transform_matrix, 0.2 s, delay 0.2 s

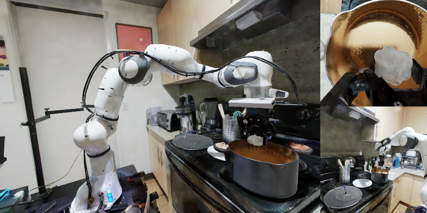R 568 -377 179, -3 0 -100, -12 99 0, 55. Camera 12 -668 395, 43 90 -9, 90 -43 -7
matrix: -0.992 -0.119 -0.031 0.568 -0.119 0.993 0.001 -0.377 0.030 0.005 -1.000 0.179; gripper: 0.055

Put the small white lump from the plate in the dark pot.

matrix: -0.988 -0.156 0.000 0.565 -0.156 0.988 0.001 -0.388 0.000 0.001 -1.000 0.065; gripper: 0.014
